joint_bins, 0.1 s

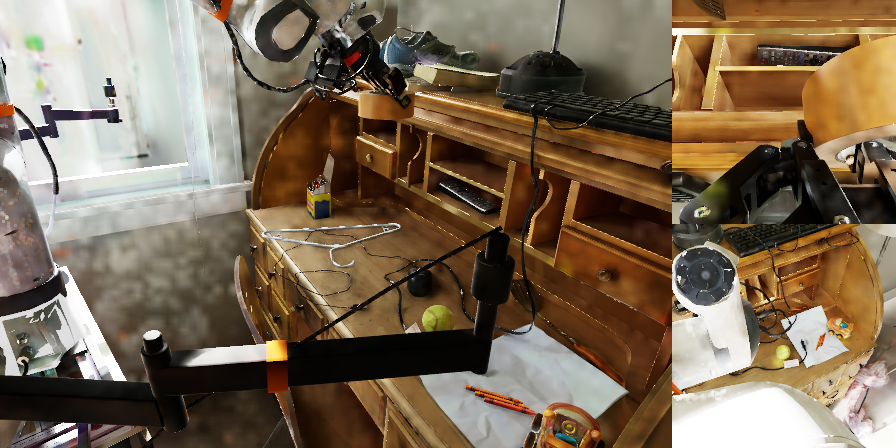R joints -5 3 -11 -117 6 165 -8, 698 -197 600, 67 -18 -72, 24 97 -1, 27. Camera 11 -854 751, 57 71 -41, 78 -62 0

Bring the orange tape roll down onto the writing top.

129 128 130 124 122 131 134 0
